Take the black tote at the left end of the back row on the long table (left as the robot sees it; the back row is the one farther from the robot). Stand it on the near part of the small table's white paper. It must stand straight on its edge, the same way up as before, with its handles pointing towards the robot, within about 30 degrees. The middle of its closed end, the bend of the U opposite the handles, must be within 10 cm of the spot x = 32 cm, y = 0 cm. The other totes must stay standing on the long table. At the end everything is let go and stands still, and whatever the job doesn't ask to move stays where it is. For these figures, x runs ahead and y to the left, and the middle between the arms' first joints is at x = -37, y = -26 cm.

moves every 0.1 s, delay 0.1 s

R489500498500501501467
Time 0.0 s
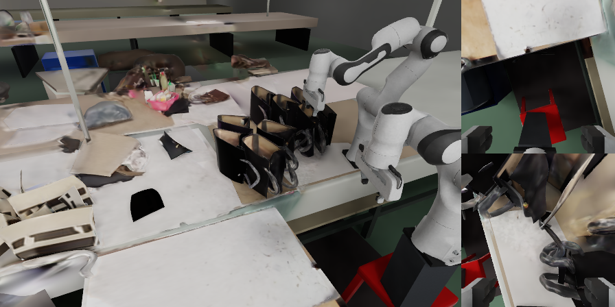C532 R600641573499600502490498599078e715557582 L611647423504600502491498600078e722557429

R479499497500503503467
R464499495500505504483
R454501493500507504500
R457503494500507503505
R454504493500507503500
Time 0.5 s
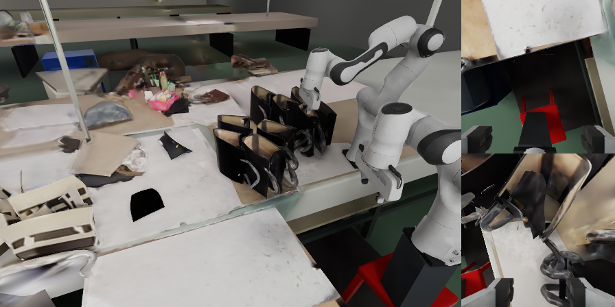C532 R592639572493600501493498600046e710555582 L611647423504600502491498600078e722557429

R451504493500508503500
R448503492500508504500
R460503494500507502500
R459503494500507503500
R456503494500507503500
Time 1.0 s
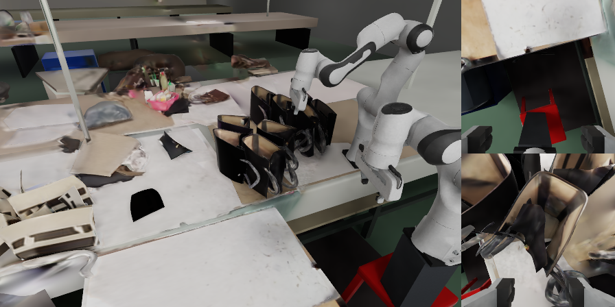C532 R576639570488599502501498600044e696551580 L611647423504600502491498600078e722557429

R450502493500508505500
R460503495500506503500
R458504495501506503500
R455504495501507504500
R449503494501508505500
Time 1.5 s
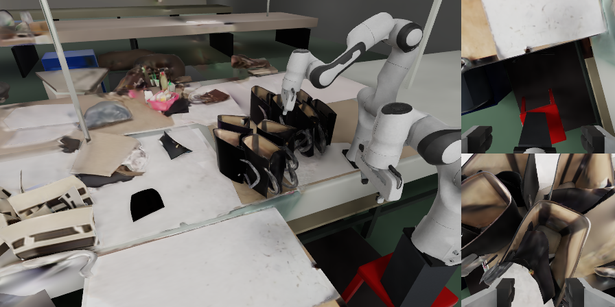C532 R561639568482598501508500600044e682550579 L611647423504600502491498600078e722557429

R460504495501506503500
R458505495501506503500
R454506495501506504500
R448505494501507505500
R459506496500506503500
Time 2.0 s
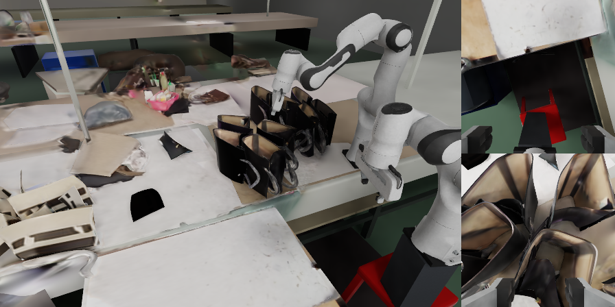C532 R547638566476597503515501599044e671551578 L611647423504600502491498600078e722557429

R457508495500506503500
R454509495500506503500
R448509494501506504500
R458509495501505503500
R456511494500505503500
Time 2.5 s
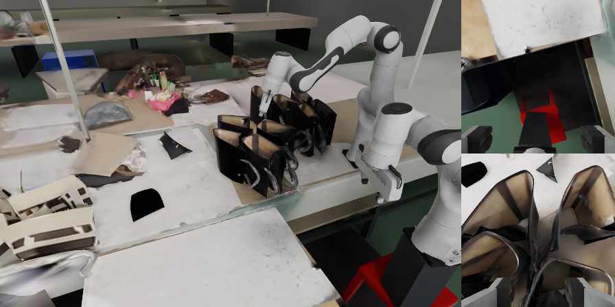C532 R533640565473596504521502598044e658553578 L611647423504600502491498600078e722557429

R454513493500505503500
R451513493500505504500
R460512494500504503500
R463512494500504503500
R467511494501504502500
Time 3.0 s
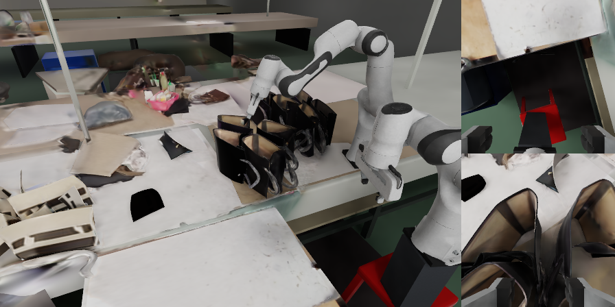C532 R520643564470595505525503597044e647558577 L611647423504600502491498600078e722557429

R469510494501503502500
R472509494501503502500
R477509495501502502500
R480508496
R482507497501502501500
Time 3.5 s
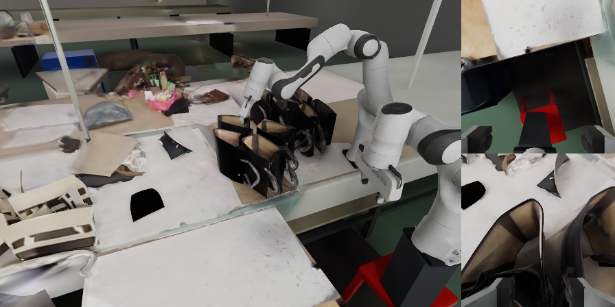C532 R513644563468595506527503596044e641561577 L611647423504600502491498600078e722557429

R483506498
R484506498501503501500
R485507498501503501500
R487507499
R490506499
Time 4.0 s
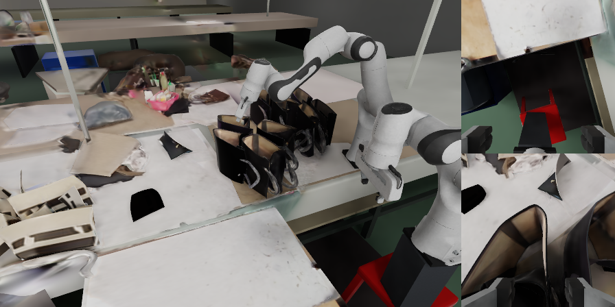C532 R508645562467594505528504596044e637563577 L611647423504600502491498600078e722557429

R492505500
R494504500
R495504500
R496504500
R496504500
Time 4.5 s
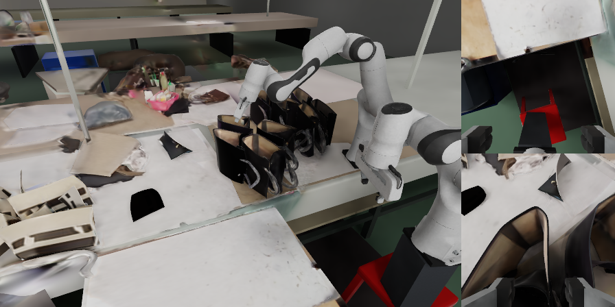C532 R507646562467594506529504596044e636564577 L611647423504600502491498600078e722557429

R496504500
R497503500
R498502500
hold
hold
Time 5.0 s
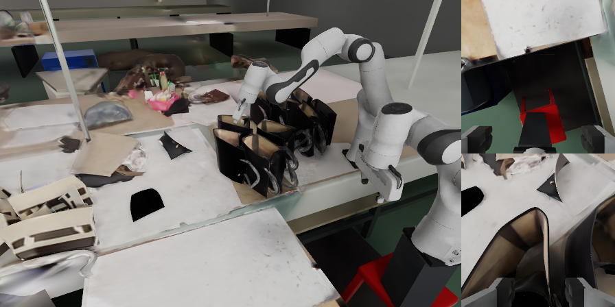C532 R506647562467594507530503595044e635565576 L611647423504600502491498600078e722557429

hold
hold
R502499500
R502499500
R502499500
R502499500
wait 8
R498507503
R495515507
R491527511
R486539515500499500500
R482546515
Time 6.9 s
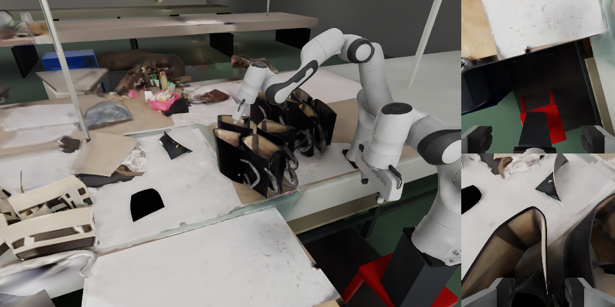C532 R506650564468595508531502595044e633566576 L611647423504600502491498600078e722557429

R479546513499498502500
R479541510499497502500
R481528506500497503500
R482522504500497503500
R483519503500497503500
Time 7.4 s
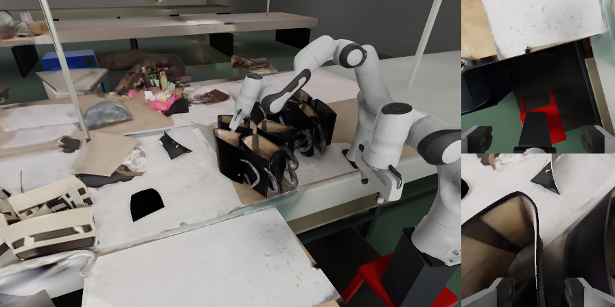C532 R503662567469595508531503595044e627571577 L611647423504600502491498600078e722557429

R484518503500497503500
R485518503500497502500
R485517503500497502500
R486516503500497502500
R486516503500497503500
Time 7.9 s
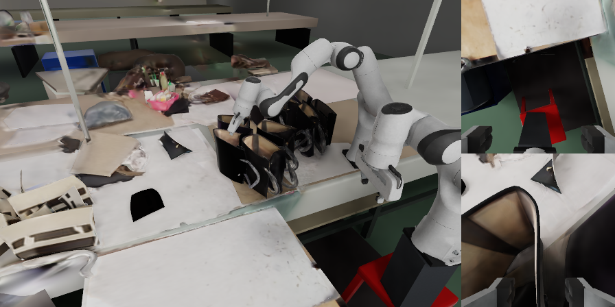C532 R501667567469595508531502595044e624574577 L611647423504600502491498600078e722557429

R486516503500497503500
R487515503500497503500
R488513502499497502500
R489510502499498502500
R489508502500498502500
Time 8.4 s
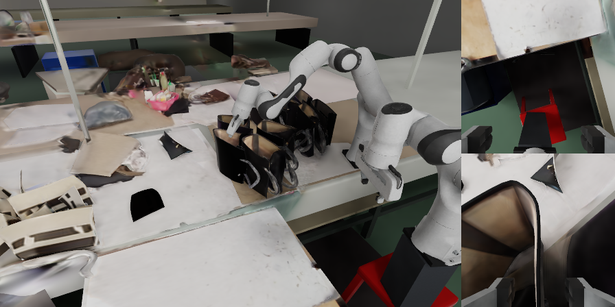C532 R500669567469595508531502595044e623575577 L611647423504600502491498600078e722557429

R490507502500497502500
R491507502500497502500
R491507502500497502500
R492507502499498502500
R494505502
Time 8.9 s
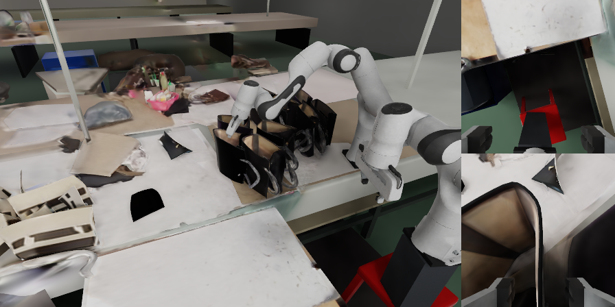C532 R499670567468594508530503596044e622576577 L611647423504600502491498600078e722557429

R497503501
hold
R500498499
R501497498
R502498498
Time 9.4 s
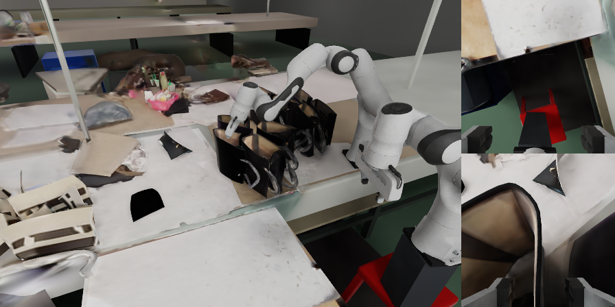C532 R497671568466594507528503596044e621578577 L611647423504600502491498600078e722557429

R502499499
R503499499
R503499499
R503499499
R503499500
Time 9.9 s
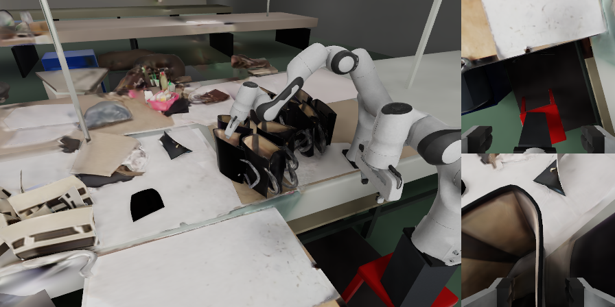C532 R497671568466594506529504596044e621578577 L611647423504600502491498600078e722557429

R502499500
R502499501
R502499501
R502499501
R502499500
R502499500
R503499500
R502499500501500500460
R502500500501500500460
R502500500501500500472
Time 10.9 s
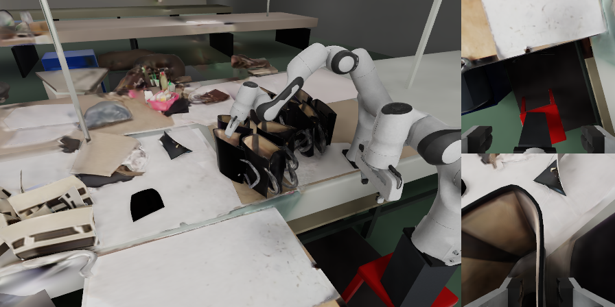C532 R497671568466594506529504596007e621577577 L611647423504600502491498600078e722557429

R502500500501500500493
hold
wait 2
R499493501
R497486502
R494473503
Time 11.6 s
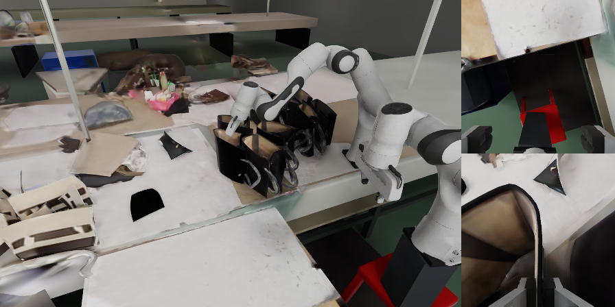C532 R498671568467594506529504596003e622576577 L611647423504600502491498600078e722557429

R491461505
R488444505
R486433505
R487425504
R488421503
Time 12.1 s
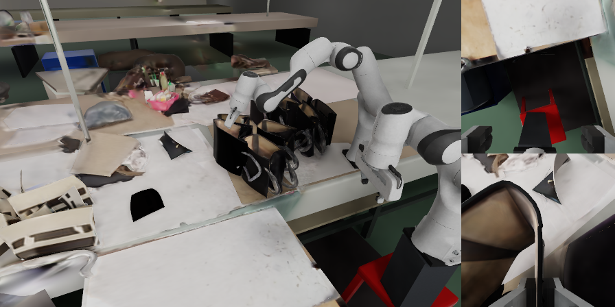C532 R496654569467594509529502596003e625572577 L611647423504600502491498600078e722557429

R490421501
R491423500
R491425500
R491427500
R491433500
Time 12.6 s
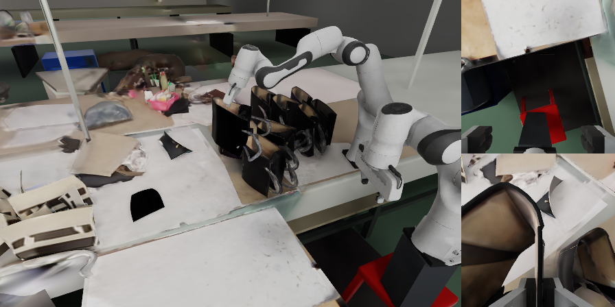C532 R496628570467594509529501596003e631568577 L611647423504600502491498600078e722557429

R490439499497499501497
R490450499497499501497
R490460499
R490475499
R490486499
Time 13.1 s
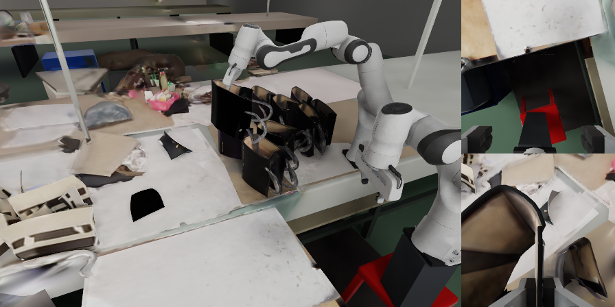C532 R495608570466594509529502596003e632566577 L611647423504600502491498600078e722557429

R490494499
R490497498
R490498498
R490498498
R490497499
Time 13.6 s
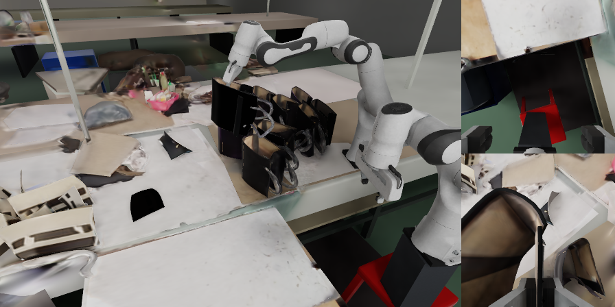C532 R495607570466594508529502596003e632567577 L611647423504600502491498600078e722557429

R491497500
R493496501
R496496501
R499497500
R501498499
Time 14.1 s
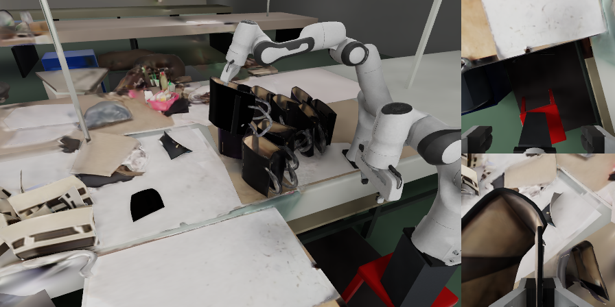C532 R492606570466594506528504596003e630569578 L611647423504600502491498600078e722557429

R502500499
R502501499
R502501500
R502501500
R502501501
R502501501
R502501500
R502501500
R502501501
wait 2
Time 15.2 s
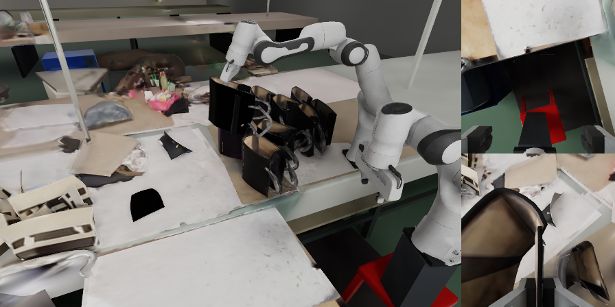C532 R493606570466594506528504596003e630569578 L611647423504600502491498600078e722557429

hold
R501498500
R501498500
R502498498502500499497
R503498495503500498497
R506498486502499496497
R507498478502498495497
R509497467501497495497
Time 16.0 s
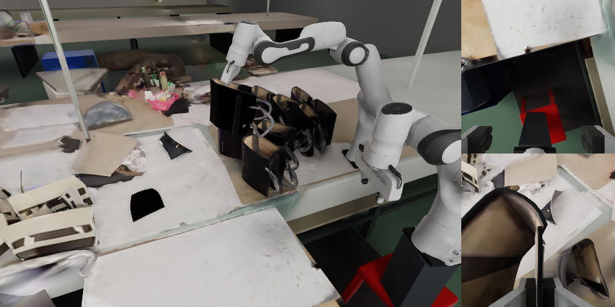C532 R494607567469595506527503596003e630569577 L611647423504600502491498600078e722557429

R510496459500496495497
R511497454499496495497
R512497452499496495497
R511497455498497495497
R510497455498497496497
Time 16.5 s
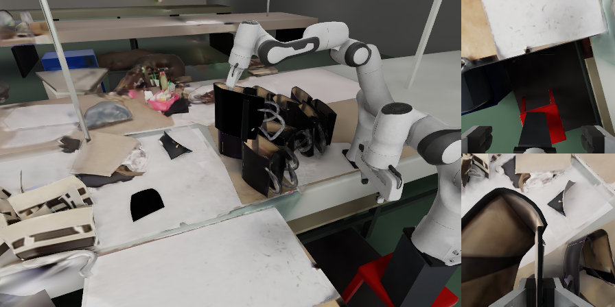C532 R499607553474596504520501598003e630569573 L611647423504600502491498600078e722557429

R509497454498497498497
R509498452498497499497
R507499463
R508499463498499499497
R508499462499499499497
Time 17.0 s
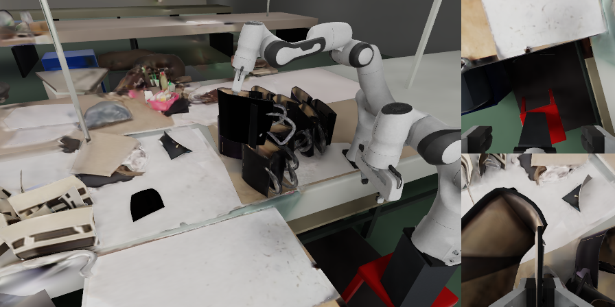C532 R503606535475597500513503599003e631569569 L611647423504600502491498600078e722557429

R510499458499498499497
R508499465
R508499463500499499497
R508499462500499499497
R508499457500499500497
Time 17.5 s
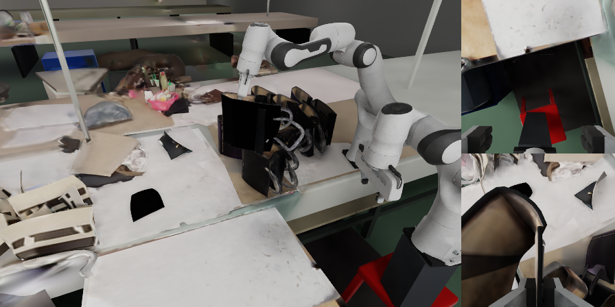C532 R508606521477597498507504600003e632569565 L611647423504600502491498600078e722557429

R505499465
R504499463501499500497
R503500462501499500497
R504500457501498500497
R500501465
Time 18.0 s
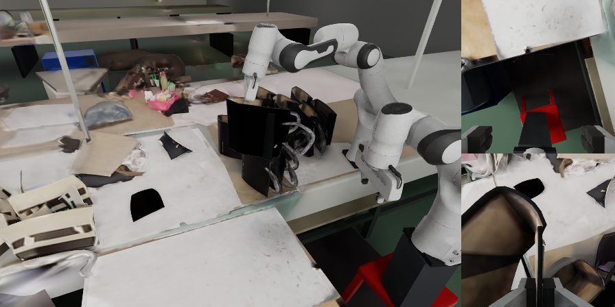C532 R513606507477597496502505600003e632569561 L611647423504600502491498600078e722557429

R501502462501499501497
R501503460501499501497
R502503456500498500497
R500503464
R500505462500500500497
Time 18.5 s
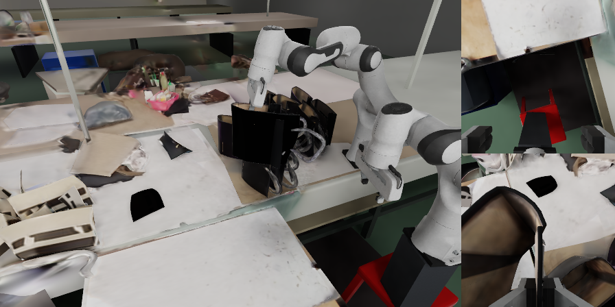C532 R517606492478597494495505600003e631572556 L611647423504600502491498600078e722557429

R501507461500500501497
R502508456500499501497
R504512452500498501497
R505515451500498501497
R504516456501499500497
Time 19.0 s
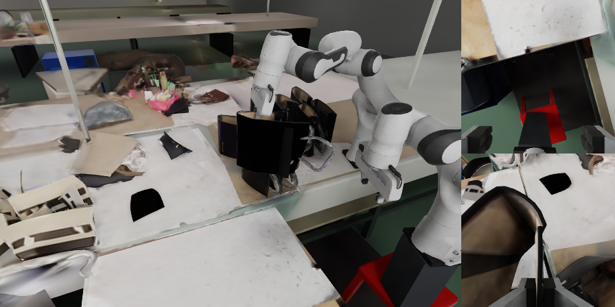C532 R521609477478597492490506599003e630576551 L611647423504600502491498600078e722557429

R503520459501499500497
R502522460500499501497
R500521466
R500525466500500501497
R499528465499500502497
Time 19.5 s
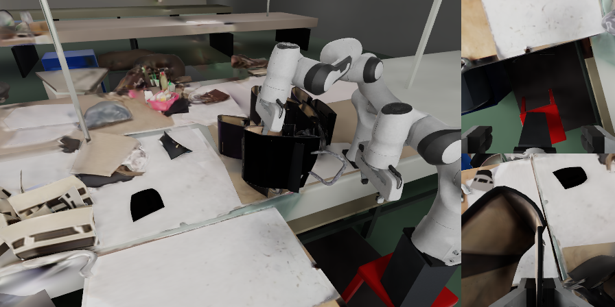C532 R526616464480598492485505599003e629581544 L611647423504600502491498600078e722557429

R497526469
R496532469499500503497
R495536470
R494533473499501502497
R494537474499501502497
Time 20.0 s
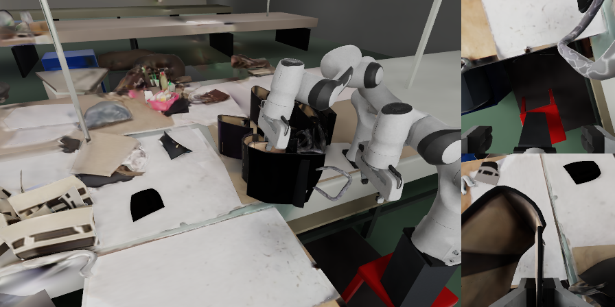C532 R529628455480598492481504598003e628586540 L611647423504600502491498600078e722557429

R494540475
R493535478499501503497
R493539480499501503497
R493542482499502503497
R493536486499502503497
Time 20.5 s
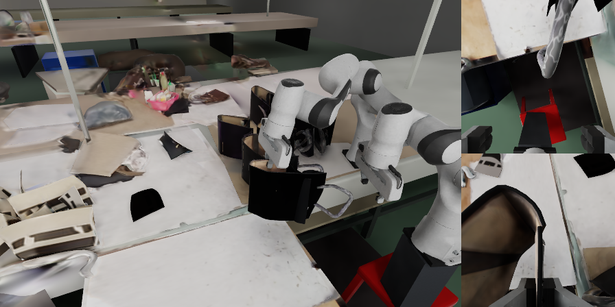C532 R529640449481598491479505598003e626591537 L611647423504600502491498600078e722557429

R494540490500502503497
R494544492500502503497
R495536494500503503497
R495540496501503503497
R495542497501503503497
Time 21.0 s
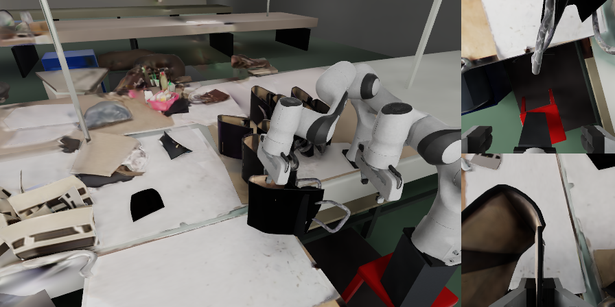C532 R529653446480598491478505597003e624595535 L611647423504600502491498600078e722557429

R495536497501503503497
R495535497500503503497
R495532497500503503497
R495529497500503503497
R495523497500503503497
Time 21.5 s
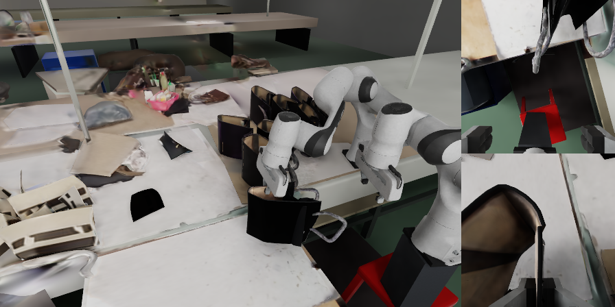C532 R529666446480598491478504598003e623598534 L611647423504600502491498600078e722557429

R495520497500503503497
R495517496500502503497
R496516496500502503497
R496516496500502503497
R496515497500503503497
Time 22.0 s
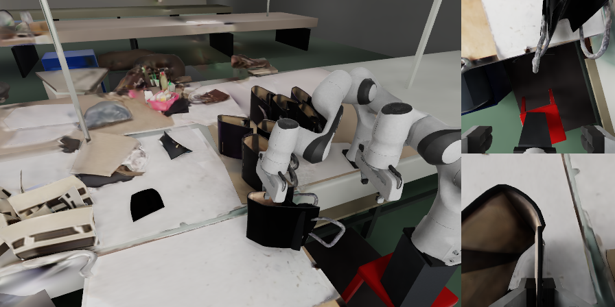C532 R529671446480598491478504598003e622600534 L611647423504600502491498600078e722557429

R495515497500503503497
R495515497500503503497
R495514496500502503497
R495511496500502503497
R496509496500502503497
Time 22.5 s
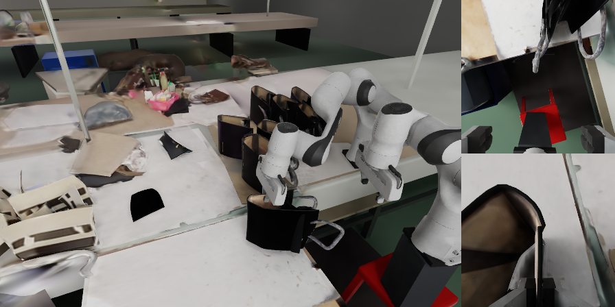C532 R529675446480598491479504598003e622601534 L611647423504600502491498600078e722557429

R496506496500502503497
R495505497500502503497
R495505497500503503497
R495505497500503503497
R496505497500502502497
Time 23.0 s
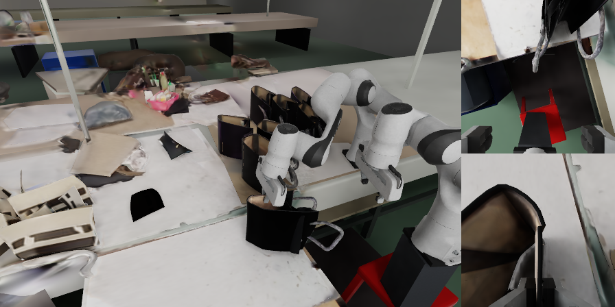C532 R528675446479597492480504598003e622601533 L611647423504600502491498600078e722557429

R497504497
R498502497
R498501498
R498501498
R498501499
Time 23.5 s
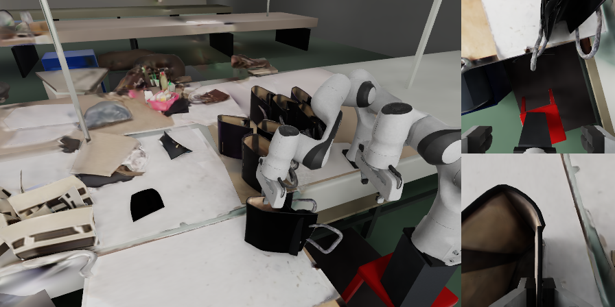C532 R528676446478597492480504598003e622602533 L611647423504600502491498600078e722557429

hold
hold
hold
hold
hold
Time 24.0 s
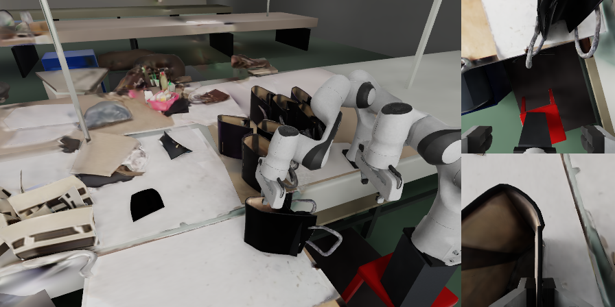C532 R527676445477597491481504598003e622603533 L611647423504600502491498600078e722557429

hold
hold
R501500501501500500540
R501500501501500500540
R501500501501500500535
R501500501501500500513
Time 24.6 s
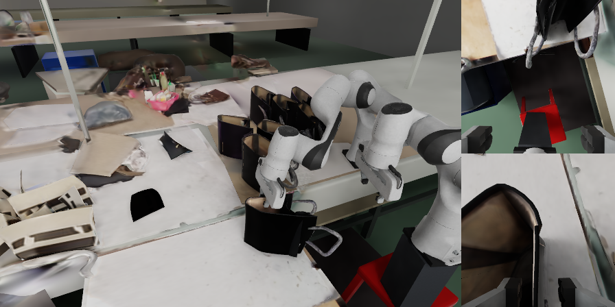C532 R527676445478597492481504598045e622603533 L611647423504600502491498600078e722557429

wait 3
R503490501
R505480502
R509463504
R513449506
R517439508
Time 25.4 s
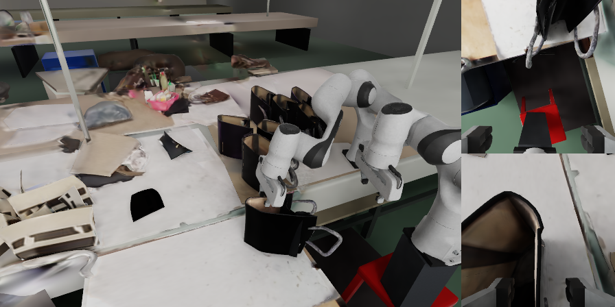C532 R527670445476597492480503598045e623600533 L611647423504600502491498600078e722557429

R521436510
R522445510
R522456510500500497500
R519474509499500496500
R516489507499500496500
